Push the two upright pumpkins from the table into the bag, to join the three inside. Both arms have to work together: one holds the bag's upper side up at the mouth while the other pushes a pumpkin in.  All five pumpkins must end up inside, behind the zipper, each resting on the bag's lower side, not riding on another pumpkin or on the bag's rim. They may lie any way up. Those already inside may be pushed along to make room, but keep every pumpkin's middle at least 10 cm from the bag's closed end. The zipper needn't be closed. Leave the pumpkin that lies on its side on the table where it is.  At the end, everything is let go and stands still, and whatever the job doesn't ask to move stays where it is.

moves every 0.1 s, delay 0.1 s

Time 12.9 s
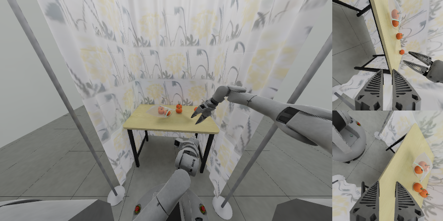C527 R557613424467585542458447574058e609551310 L552626380532544584525410537031e457604260 E500527

B522505499
B521506500
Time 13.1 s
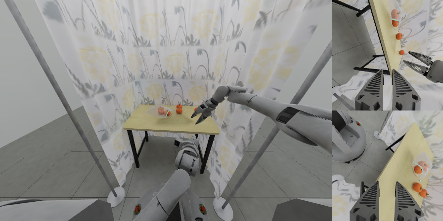C527 R552613424468585542460447575058e600551309 L546626380535544583526410536031e447604263 E500527

B521506500
B521506500
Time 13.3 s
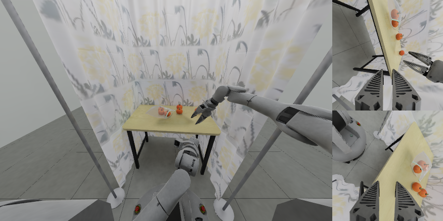C528 R557615423468585542459447575058e606554307 L551629378534544583526410536031e454606261 E500527

B521506499
B522505499
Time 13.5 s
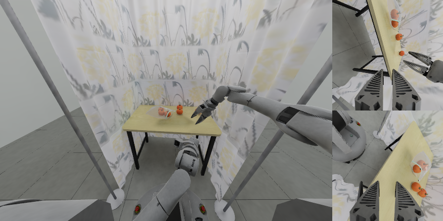C528 R558620423468585542459447575058e607558308 L552633379534544583526410536031e454611261 E500527

B522505499
B522505500
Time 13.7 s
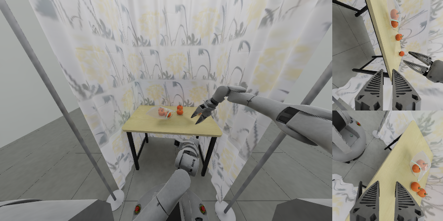C527 R556612428467585542458447574058e607550314 L551625384533544584526410537031e455603265 E500527

B522505500
B521506499
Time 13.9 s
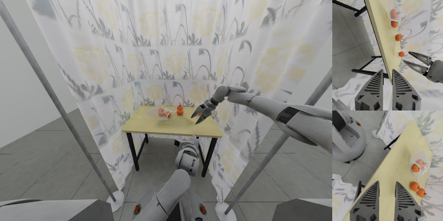C527 R556615425468585542459447574058e607554310 L551629381533544584526410536031e455606262 E500527

B521506499
B521506499
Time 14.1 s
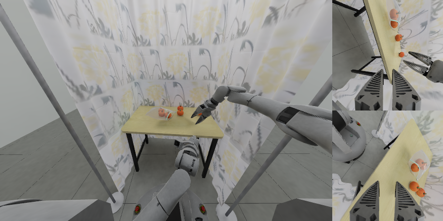C527 R555613425468585542459447575058e605552310 L549627381534544583526410536031e452604263 E500527

B521506500
B522506500
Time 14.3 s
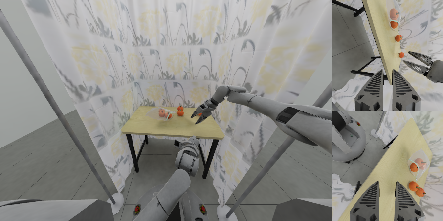C528 R555619425468585542459447575058e605558310 L550633381534544583526410536031e452610263 E500527

B522505500
B522505499
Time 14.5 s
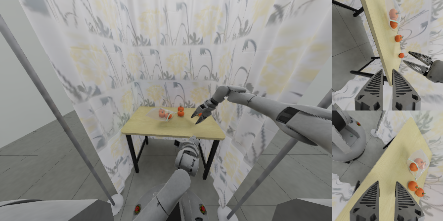C527 R556615424468585542459447575058e606553309 L551628380534544583526410536031e454606262 E500527

B522505499
B521506499
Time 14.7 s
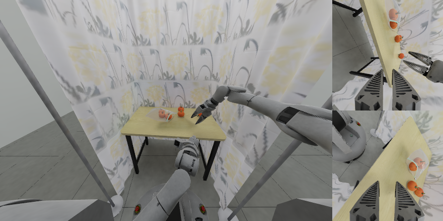C528 R555612421468585542459447575058e604550305 L549625376534544583526410536031e452603259 E500527

B521506499
B521506499
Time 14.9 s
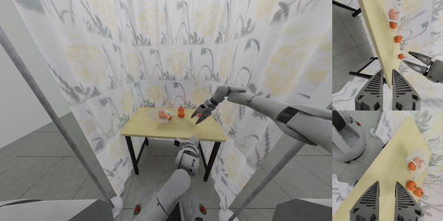C527 R555614424468585542459447574058e606552309 L550627380534544584526410536031e454604261 E500527

B521506499
B521505499
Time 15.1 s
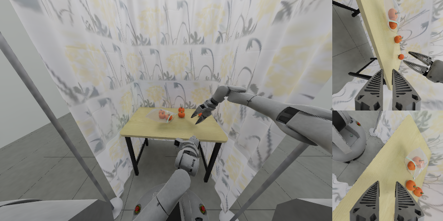C527 R556611425468585542460447575058e605549310 L550625381534544583526410536031e452602264 E500527

B522505499
B522505499
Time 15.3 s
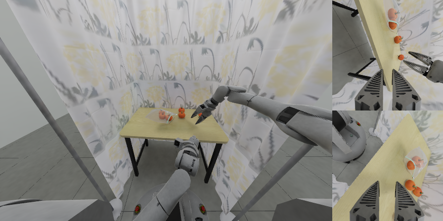C527 R555613423468585542459447575058e605551308 L550626379534544583526410536031e453603261 E500527

B522505499
B522506499
